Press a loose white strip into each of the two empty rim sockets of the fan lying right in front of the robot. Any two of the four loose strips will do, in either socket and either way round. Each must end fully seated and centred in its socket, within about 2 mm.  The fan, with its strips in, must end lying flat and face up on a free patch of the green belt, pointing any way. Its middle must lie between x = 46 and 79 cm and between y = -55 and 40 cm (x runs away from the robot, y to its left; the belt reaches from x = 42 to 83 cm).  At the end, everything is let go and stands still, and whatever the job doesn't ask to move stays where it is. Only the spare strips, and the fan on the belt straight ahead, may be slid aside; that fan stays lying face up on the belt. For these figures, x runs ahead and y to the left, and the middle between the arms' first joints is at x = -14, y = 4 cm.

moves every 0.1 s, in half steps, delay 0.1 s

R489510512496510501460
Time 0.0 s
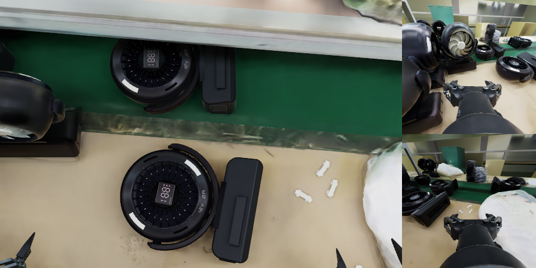C578 R575723250486557581599500517103e561678102 L409725258526560576595499468104e416687115

R479522521492522501460
R455528541488534504460e477560536
R445534552487544506476e585532557
R426536561487548506488
R427560557477558505495e616598664
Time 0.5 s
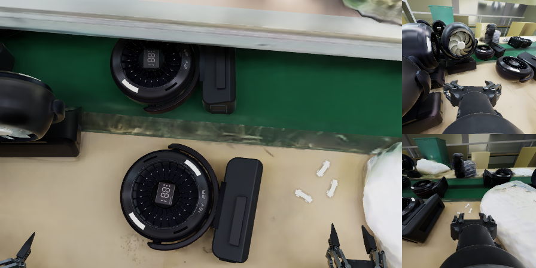C578 R570729257506563577600503491055e562687110 L409725258526560576595499468104e416687115

R417574558471564506500e560642716
R411584557464570505500e471670738
R414578550464562503500e430654726
R414564546468552502500e410626706
R430536536480530501500e433578645
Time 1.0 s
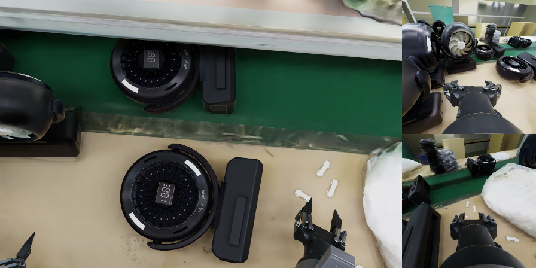C578 R561741267530574560587503451052e567706136 L409725258526560576595499468104e416687115

R457510524492510499500e468532573
R491502507
hold
hold
hold
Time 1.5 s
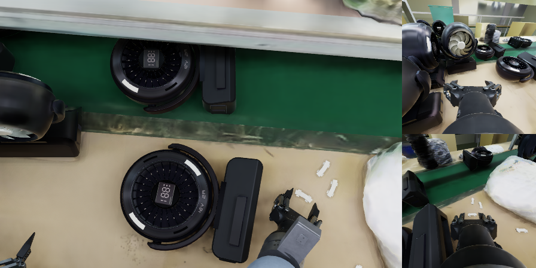C578 R554743271536577552583500444052e560715153 L409725258526560576595499468104e416687115

R502508502
R506514503500498502500
R511520507500496500500e560484508
R515526506500496498500e570480512
R513520506
R505516503498496500500
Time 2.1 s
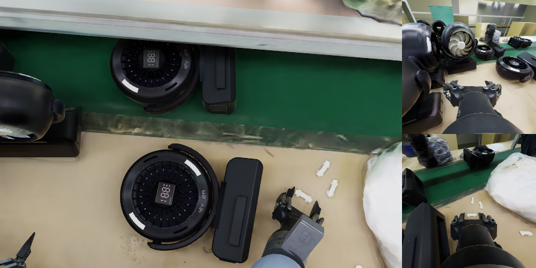C578 R555748272534577553584500445052e568713154 L409725258526560576595499468104e416687115

R503510504
R506506503e527492508
R502504502500500500476e530490510
R504500501502500498476
R500500500500500500483
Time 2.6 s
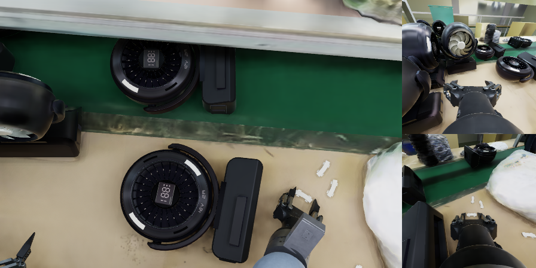C578 R556750273533578553584500446042e573711155 L409725258526560576595499468104e416687115

R502502500500500500489
R502500500500500498489
R500500500500500500489
hold
hold
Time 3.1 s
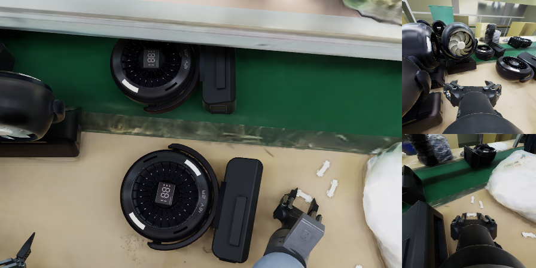C578 R556750273534578553584500446039e573711156 L409725258526560576595499468104e416687115

hold
hold
R500482502500496502490
R500464502499494504490
R507424505498488514490
R509396507497480523490e572468526
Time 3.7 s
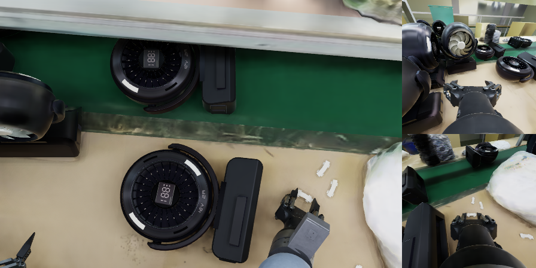C578 R555746272528580552587503450039e577709157 L409725258526560576595499468104e416687115

R520366511500474526490e637424542
R522356511500468528490
R507366507498468527490
R489384506497468525490e633358530
R454430500497466510490e601378543
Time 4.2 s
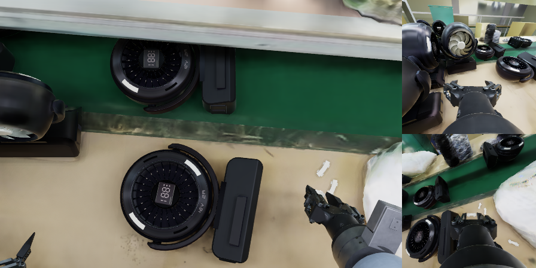C578 R553717272490586550593526474039e602692166 L409725258526560576595499468104e416687115

R428470494496468501490
R385496484494464499490
R375502487497464494490e495500606
R365506485495462491490e486492633
R371508484492464487490
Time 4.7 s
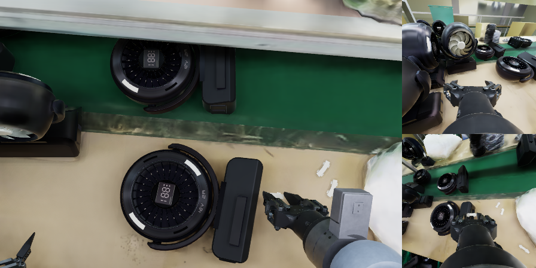C578 R530712269476588540597525502039e611678186 L409725258526560576595499468104e416687115

R369508486491464481490
R375508487490464473490e452364723
R382508492489466467490e416346722
R386508496491466467490e374356699
R413506502494474473490
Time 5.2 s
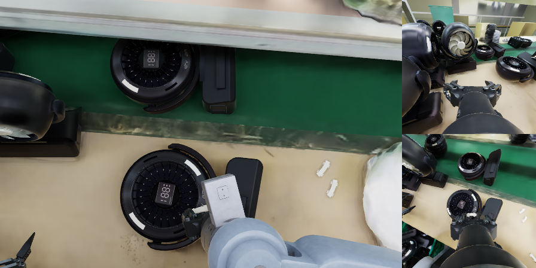C578 R496715263483596523595510531039e599658231 L409725258526560576595499468104e416687115

R436504503495482480490
R468504504499492490490e449462539
R493500507e486478512
R505500505
hold
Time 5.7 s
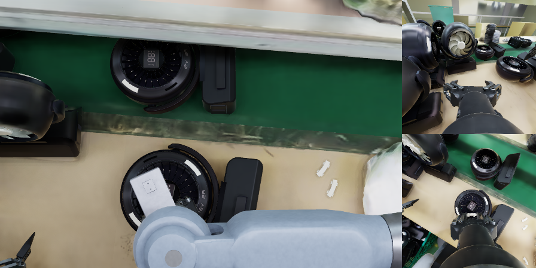C578 R485716263491598519591500542039e581644250 L409725258526560576595499468104e416687115

hold
R493504521
R485508538
R474514562e471468520
R468520577500502500490e459460524
R469518593
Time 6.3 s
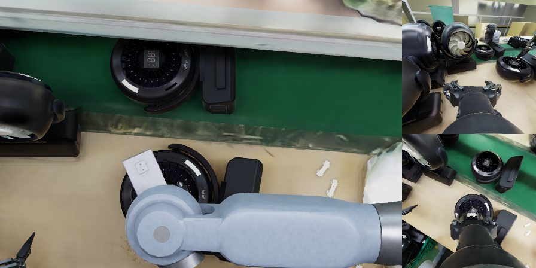C578 R480718272491598519591501542039e578641251 L409725258526560576595499468104e416687115

R468522591500504498490
R474518572e454476520
R481516555e462464515
R493504533
R500502512
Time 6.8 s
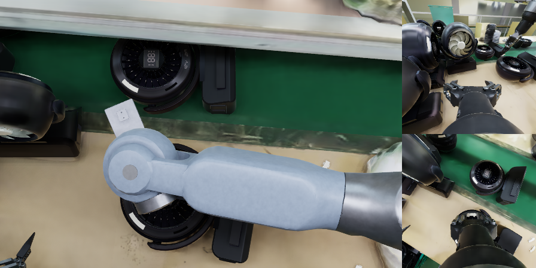C578 R474722289492598519592500540039e568636256 L409725258526560576595499468104e416687115

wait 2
R498502498
R498506498
R498512498e492482503
R500516498e490480503
R502512502
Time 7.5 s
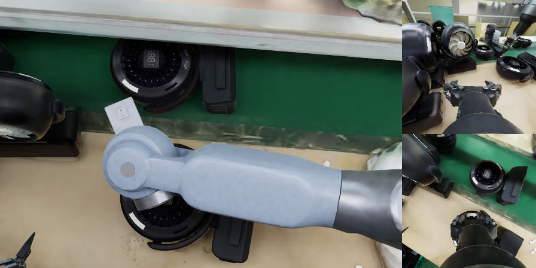C578 R473724290492598519592500540039e567634257 L409725258526560576595499468104e416687115

R502514498
R499514494
R503514492
R501512494e496492501
R503510494e496490501
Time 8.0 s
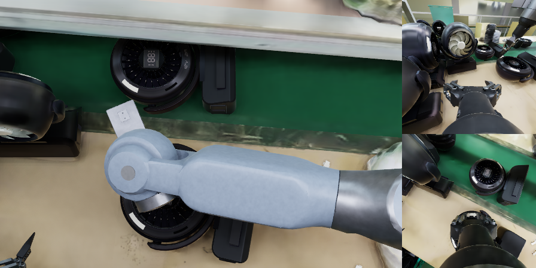C578 R474727289492598519592500540039e566634257 L409725258526560576595499468104e416687115

R501504496
hold
hold
hold
R500500498500500500514
R500500500500502500513
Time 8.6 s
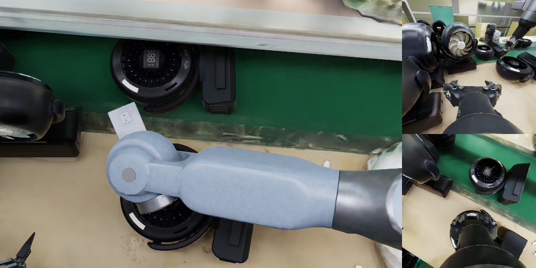C578 R474728289492598519592500540040e566632257 L409725258526560576595499468104e416687115

R500492500500500500510
R502484502
R525474505500498498500
R547468506497496496500
R583470505495492497500
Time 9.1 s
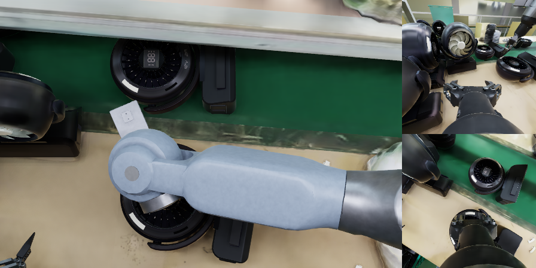C578 R479724289493598517591499542050e570625254 L409725258526560576595499468104e416687115

R607472503494488497500
R627476500493486495500e549342447
R629476498493484493500
R650470507496484488500e430240421
R665470509494486489500e428302417
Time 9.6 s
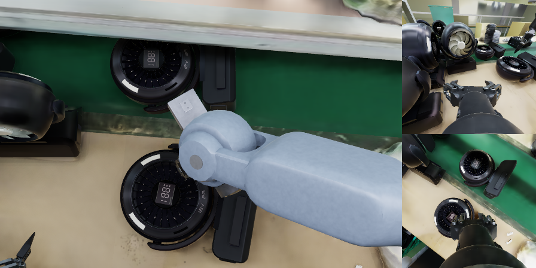C578 R502720287493599510585501553050e577601245 L409725258526560576595499468104e416687115

R669470507494486489500e449368426
R658472506494486489500
R633498500493486491500
R617520502493488493500e521504491
R603556500491488495500e509524519
